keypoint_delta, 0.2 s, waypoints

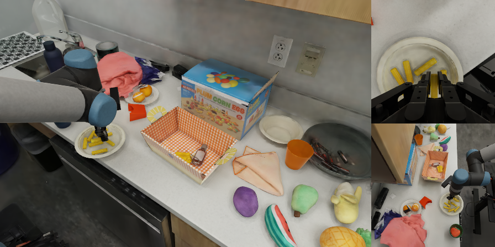R -282 609 604, 0 100 0, 26 0 -96, 12. Camera 672, 0 68 74, 100 0 0

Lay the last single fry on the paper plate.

R498501499504500489498500511
